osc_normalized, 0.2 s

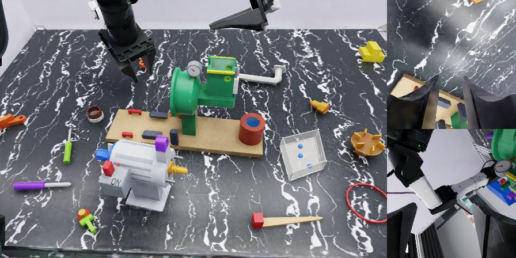R 360 -3 278, -3 90 -43, -60 -36 -72, 83. L 442 158 73, 35 5 -94, 58 -80 17, 33. Camera -104 -8 483, 67 5 -74, 6 -100 -2

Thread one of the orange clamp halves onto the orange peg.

[0.000, 0.000, 0.000, 0.000, 0.000, 0.000, -0.83, 0.068, 0.016, -0.050, 0.134, -0.137, -0.091, 0.24]
